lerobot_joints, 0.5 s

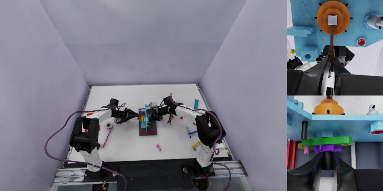R joints 22 111 70 -19 -54 -51, 343 -34 86, -3 87 -49, 100 1 -5, 20. L joints -10 108 65 -29 59 -112, 342 81 134, 0 -87 -49, 100 1 -2, 9. Camera -55 41 878, 62 -2 -79, -4 -100 0
{"right_j1.pos": 21.9, "right_j2.pos": 110.9, "right_j3.pos": 70.2, "right_j4.pos": -19.0, "right_j5.pos": -54.3, "right_j6.pos": -50.5, "right_grip.pos": 21, "left_j1.pos": -10.5, "left_j2.pos": 108.4, "left_j3.pos": 65.0, "left_j4.pos": -28.6, "left_j5.pos": 59.3, "left_j6.pos": -112.4, "left_grip.pos": 10}

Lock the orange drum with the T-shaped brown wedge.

{"right_j1.pos": 21.9, "right_j2.pos": 110.9, "right_j3.pos": 70.2, "right_j4.pos": -19.0, "right_j5.pos": -54.3, "right_j6.pos": -50.5, "right_grip.pos": 7, "left_j1.pos": -10.3, "left_j2.pos": 109.1, "left_j3.pos": 64.9, "left_j4.pos": -28.1, "left_j5.pos": 59.7, "left_j6.pos": -112.4, "left_grip.pos": 0}
